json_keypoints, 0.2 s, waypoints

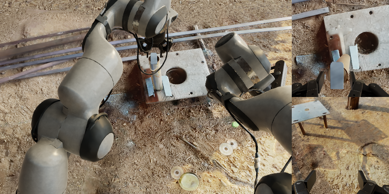R 362 -506 341, -38 -65 -66, -89 45 6, 81. L 659 -90 313, 4 1 -100, -6 -100 -1, 53. Camera -1 -16 1128, 49 -3 -87, -6 -100 0
{"right": {"points": [406.9, -428.7, 420.9, 406.8, -529.1, 338.1, 316.8, -483.6, 344.6]}, "left": {"points": [654.3, -90.6, 432.6, 656.6, -126.5, 312.4, 661.0, -53.3, 313.0]}}

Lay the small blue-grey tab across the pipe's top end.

{"right": {"points": [406.8, -428.7, 421.0, 406.8, -529.1, 338.2, 316.7, -483.6, 344.6]}, "left": {"points": [652.0, -90.0, 432.8, 653.9, -125.8, 312.5, 658.4, -52.3, 313.2]}}
